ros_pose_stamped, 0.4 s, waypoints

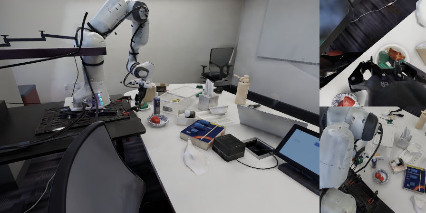R 316 252 60, -31 14 -94, 70 71 -13, 63. Camera -42 -1002 580, 37 84 -39, 92 -40 0
pose: {position: {x: 0.3158, y: 0.2525, z: 0.0596}, orientation: {x: -0.384, y: -0.907, z: -0.003, w: 0.173}}
gripper: {position: 0.0626}

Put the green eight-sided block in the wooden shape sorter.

pose: {position: {x: 0.3201, y: 0.2599, z: 0.0495}, orientation: {x: -0.388, y: -0.905, z: -0.011, w: 0.172}}
gripper: {position: 0.0620}
